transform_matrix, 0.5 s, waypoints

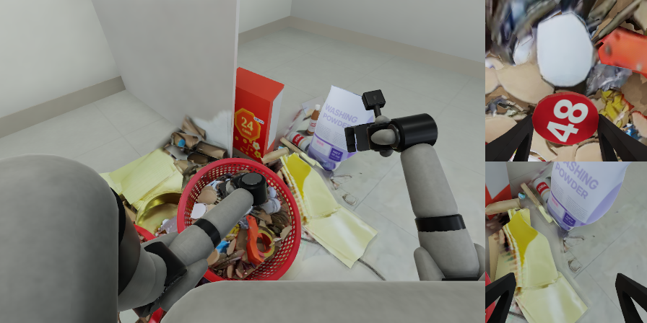R 591 -284 477, 75 -13 -65, 2 -98 22, 89. L 511 95 244, 16 11 -98, -86 -47 -20, 55. Base. Camera 65 60 914, 70 0 -72, 0 -100 0
right matrix: 0.666 0.021 0.746 0.591 0.178 -0.975 -0.132 -0.284 0.725 0.220 -0.653 0.477; gripper: 0.089
left matrix: 0.483 -0.860 0.163 0.511 -0.875 -0.471 0.110 0.095 -0.018 -0.195 -0.981 0.244; gripper: 0.055
base: 0.000 0.000 0.000

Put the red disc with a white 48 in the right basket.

right matrix: 0.665 0.020 0.747 0.592 0.180 -0.974 -0.135 -0.284 0.725 0.224 -0.651 0.477
left matrix: 0.483 -0.860 0.163 0.518 -0.875 -0.471 0.110 0.088 -0.018 -0.195 -0.981 0.233; gripper: 0.049
